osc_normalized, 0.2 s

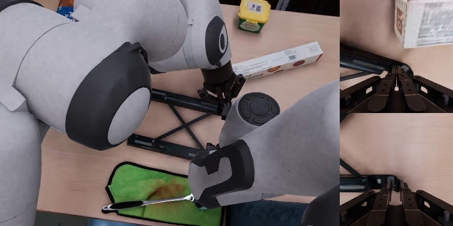R 312 -111 26, -1 0 -100, -8 -100 0, 13. L 466 -93 28, -36 -35 -86, 45 -88 17, 1. Camera 60 -1 888, 39 6 -92, 15 -99 0

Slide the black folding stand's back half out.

[-0.037, 0.000, 0.000, 0.000, 0.000, 0.000, 1.00, 0.000, 0.000, 0.000, 0.000, 0.000, 0.000, 0.98]
